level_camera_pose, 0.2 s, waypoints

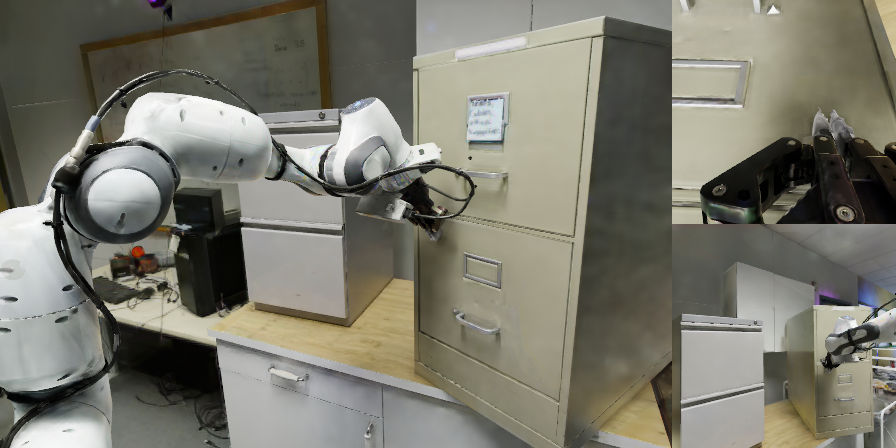R 208 246 879, 49 81 34, -57 1 82, 0. Camera 642, -1 24 97, 100 5 0
R552562470549581534443501582000

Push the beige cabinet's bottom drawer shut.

R553560471550579535443500582040
